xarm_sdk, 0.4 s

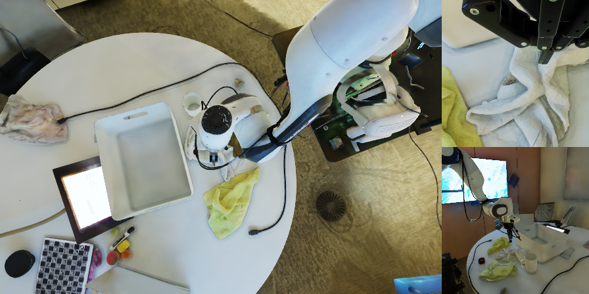R 607 133 136, 4 0 -100, -35 -94 -1, 0. Camera 631 281 949, -6 -18 -98, -95 32 0
arm.set_servo_cartesian([606.7, 132.7, 136.1, -179.3, -2.4, -20.7])
arm.set_gripper_position(0)

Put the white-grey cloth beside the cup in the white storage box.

arm.set_servo_cartesian([607.5, 129.7, 122.3, -179.3, -1.9, -18.7])
arm.set_gripper_position(423)
